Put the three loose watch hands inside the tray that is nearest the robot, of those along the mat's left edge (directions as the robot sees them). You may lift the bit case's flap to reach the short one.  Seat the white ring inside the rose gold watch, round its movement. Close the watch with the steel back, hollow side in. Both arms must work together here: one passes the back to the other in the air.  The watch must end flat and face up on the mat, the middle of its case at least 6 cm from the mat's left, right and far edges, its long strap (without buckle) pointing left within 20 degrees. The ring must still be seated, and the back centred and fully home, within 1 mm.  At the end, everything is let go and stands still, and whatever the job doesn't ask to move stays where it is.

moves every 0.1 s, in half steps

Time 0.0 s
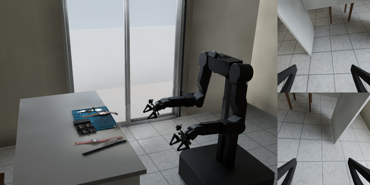C520 R510739764418553479467485593099e618716809 L554735635423551462464515592099e666716670

R490464473494494498460 L474464514508508503460
R479432450489490496460 L448426526513516505460
R463394432484486503460 L425384520511518512460
R458380428483486507460 L419364518509518516460
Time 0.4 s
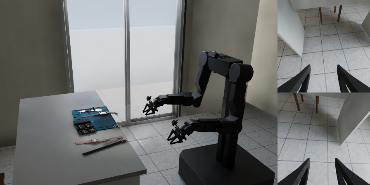C520 R507729756422555469459493591040e612715807 L545725642419554477475503597040e659715668

R466392429484486503462 L428376517510518514463
R473404427484486498479 L434388519511518510480
R474400423483486500500 L452388511511518506500
R476396424482486502500 L466384505511518504500
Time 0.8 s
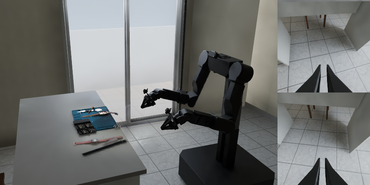C520 R501711742427552455450504586009e600712800 L534706648416554497490490599010e646710662

R492404432489486496500 L493406491506512489500
R504412440495486490500 L507424479500508475500
R513422450503488484500 L517428481497508471500
R516434459514490477500 L523428478497508473500
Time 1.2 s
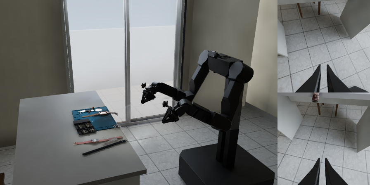C520 R502699734438560450444510582009e591709794 L536697647428569506496487599010e638704656

R522438461517488476500 L530434481497510471500
R526436462514488477500 L535440478498510470500e516380340
R532442464517490476500 L541444468492510469500e539330304
R536448464517488476500e355354623 L557456440477508462500
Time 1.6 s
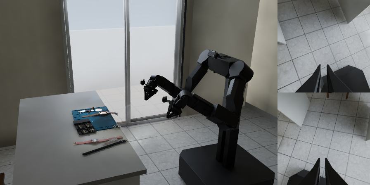C520 R511689723462578451440519577009e575696793 L545686643450585514500484599010e639680628

R529458491533486484500 L554458462486514468500
R524462504535490485500 L552468478485518469500e522342421
R545464469529484485500e414334514 L561474465481516470500e529350436
R553470464531482492500e433344487 L565472447478516473500
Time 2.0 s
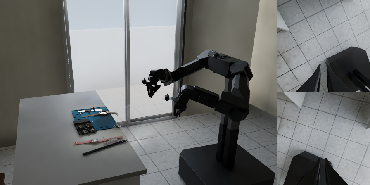C520 R520683720480592465435514575009e552663807 L556681638472595513511490599010e644650612

R534478480520488497500 L546482465486510485500
R534484482519488500500 L540492470488508485500
R552496472520488492500e475416462 L552496474488514479500e522412486
R552486466521484495500e477408452 L548484460483510481500e524408487
